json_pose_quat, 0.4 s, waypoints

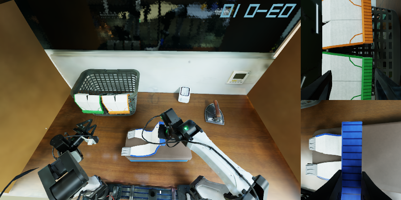R 247 -74 216, 38 29 -88, -2 -95 -32, 27. L 316 338 201, 89 -46 -3, -4 -1 -100, 58. Camera -63 -19 862, 65 2 -76, 1 -100 -2
{"right": {"position": [0.247, -0.074, 0.216], "rotation": [0.156, -0.968, 0.043, -0.189], "gripper": 0.027}, "left": {"position": [0.316, 0.338, 0.201], "rotation": [0.354, -0.380, 0.609, -0.600], "gripper": 0.058}}

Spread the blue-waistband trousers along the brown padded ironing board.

{"right": {"position": [0.250, -0.129, 0.172], "rotation": [0.080, -0.975, 0.019, -0.204], "gripper": 0.000}, "left": {"position": [0.316, 0.338, 0.200], "rotation": [0.354, -0.379, 0.609, -0.599]}}
